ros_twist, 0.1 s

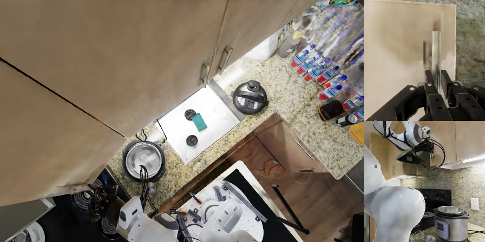R 459 266 852, 91 29 -30, -31 95 -1, 13. Camera 300 -9 1690, 17 -14 -98, -64 -77 0

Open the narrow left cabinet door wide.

twist: {linear: {x: -0.085, y: -0.070, z: 0.001}, angular: {x: -0.01, y: 0.02, z: 0.12}}
gripper: {position: 0.001}
